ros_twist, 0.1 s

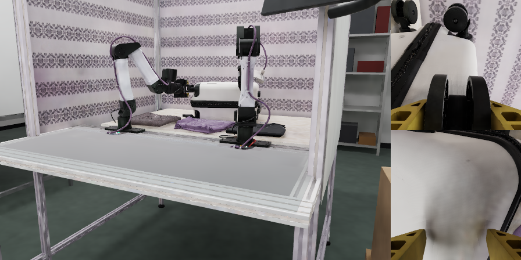R 406 -161 203, 63 25 -74, -69 -26 -67, 50. L 366 155 184, 100 -4 -8, 8 5 100, 44. Camera -1213 -687 312, 88 44 -20, 45 -89 0

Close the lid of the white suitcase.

right_twist: {linear: {x: 0.028, y: -0.011, z: -0.001}, angular: {x: -0.03, y: -0.01, z: 0.07}}
right_gripper: {position: 0.050}
left_twist: {linear: {x: -0.022, y: -0.017, z: 0.000}, angular: {x: 0.01, y: 0.00, z: 0.16}}
left_gripper: {position: 0.000}
